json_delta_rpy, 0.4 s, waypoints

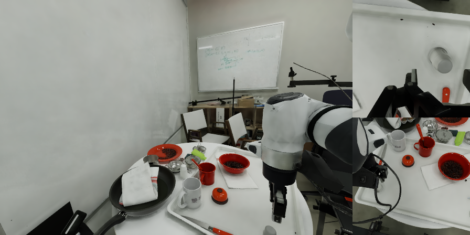R 368 125 135, -3 -3 -100, -9 100 -2, 66. Camera 406 559 528, 55 -80 -25, -83 -55 -7

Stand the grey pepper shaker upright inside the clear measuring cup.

{"arm": {"position": {"x": 3.9, "y": 17.1, "z": -16.1}, "rotation": {"roll": 1.5, "pitch": -1.5, "yaw": -1.7}}}
